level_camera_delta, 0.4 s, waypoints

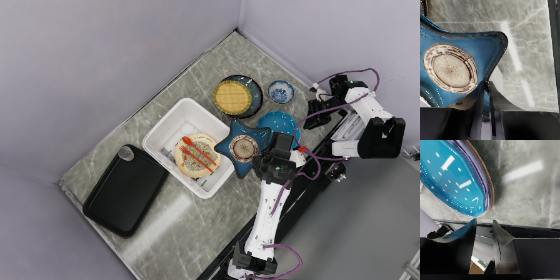R 424 1035 397, -53 85 -8, 83 53 15, 26. L 164 869 186, 11 95 28, 32 23 -92, 8. Camera 1119, 0 95 30, 100 0 0

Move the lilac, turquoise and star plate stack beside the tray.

R498505494499500501499 L395480432507477501492
